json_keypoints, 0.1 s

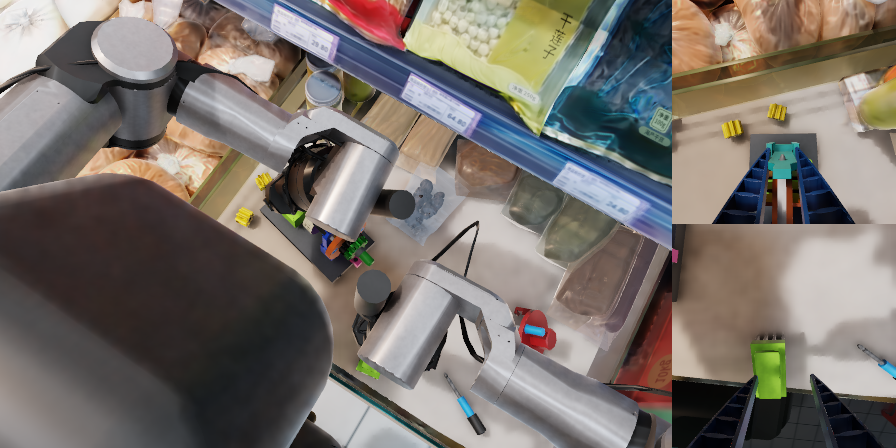R 222 -138 70, 0 0 -100, 15 -99 0, 51. L 362 143 99, 12 54 -83, 98 -21 0, 24. Camera 112 -112 886, 28 18 -94, 54 -84 0
{"right": {"points": [221.7, -138.5, 190.2, 216.8, -103.0, 70.3, 227.7, -173.0, 70.1]}, "left": {"points": [348.1, 78.0, 198.7, 383.5, 138.2, 98.7, 340.6, 147.3, 98.5]}}

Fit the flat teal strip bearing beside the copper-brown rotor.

{"right": {"points": [216.0, -126.4, 177.7, 210.5, -91.0, 57.9, 221.5, -160.6, 57.6]}, "left": {"points": [348.1, 78.0, 198.7, 371.8, 140.7, 98.6, 352.2, 144.8, 98.6]}}
